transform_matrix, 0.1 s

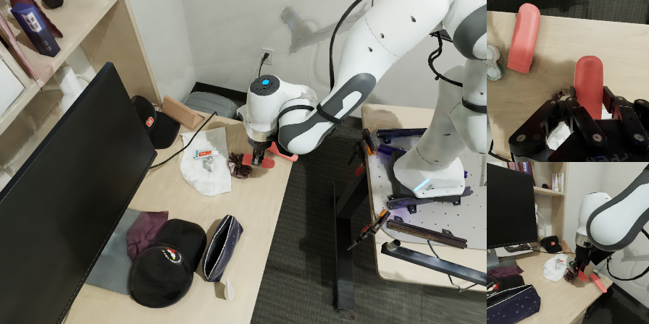R 528 45 91, 1 -1 -100, 12 99 -1, 41. Camera 515 592 978, 6 -52 -85, -99 -11 0
matrix: -0.993 0.115 0.009 0.528 0.115 0.993 -0.006 0.045 -0.010 -0.005 -1.000 0.091; gripper: 0.041

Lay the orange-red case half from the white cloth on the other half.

matrix: -0.942 0.335 -0.001 0.468 0.335 0.942 -0.001 -0.020 0.000 -0.001 -1.000 0.099; gripper: 0.000
